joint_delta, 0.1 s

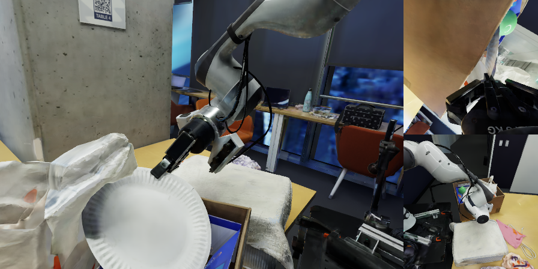R joints 7 38 -15 -104 81 96 -85, 622 168 303, 4 94 -33, -55 29 79, 3. Camera 331 500 532, 48 -82 -31, -85 -52 6

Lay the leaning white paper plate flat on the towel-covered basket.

R500497498496500500503497
